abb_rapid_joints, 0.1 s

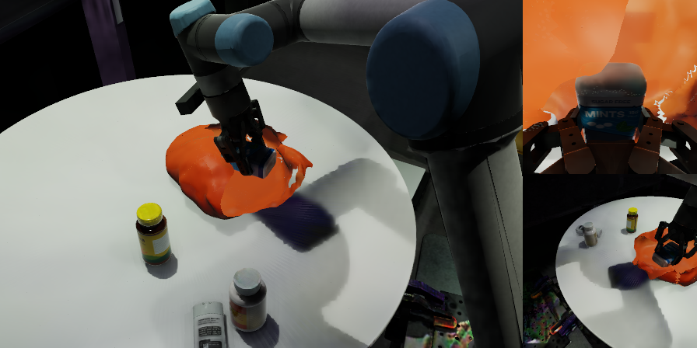R joints -200 -59 79 -90 -100 -26, 591 -123 64, -38 -4 -93, 12 -99 -1, 56. Camera 156 560 736, 39 -64 -66, -85 -52 0
MoveAbsJ [-200.4,-59.0,79.1,-89.9,-100.0,-25.7], vmax, fine, tool0;
g_MoveTo 56.2;

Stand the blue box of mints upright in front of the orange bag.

MoveAbsJ [-200.4,-61.6,79.7,-90.1,-100.3,-24.0], vmax, fine, tool0;
g_MoveTo 16.2;
